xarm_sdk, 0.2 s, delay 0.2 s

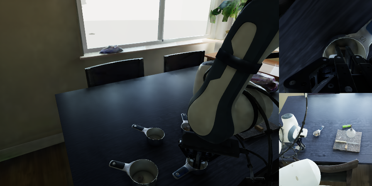R 455 158 17, 0 0 -100, 70 72 -1, 12. Camera 186 513 483, 79 -42 -45, -47 -88 0
arm.set_servo_cartesian([454.7, 157.7, 17.4, -179.7, -0.1, 136.0])
arm.set_gripper_position(113)

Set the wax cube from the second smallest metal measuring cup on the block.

arm.set_servo_cartesian([449.8, 156.3, 49.3, -179.9, 0.0, 136.8])
arm.set_gripper_position(3)
